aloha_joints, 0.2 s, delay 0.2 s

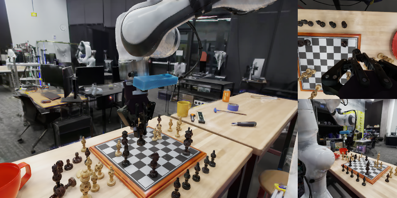R joints 9 -13 13 -130 5 110 18, 400 177 192, -16 -3 -99, -2 100 -3, 21. Camera 50 477 420, 70 -67 -25, -68 -73 4
[0.162, -0.224, 0.220, -2.278, 0.088, 1.911, 0.318, 0.26]

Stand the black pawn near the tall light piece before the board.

[0.241, -0.423, 0.270, -2.712, 0.213, 2.180, 0.347, 0.00]
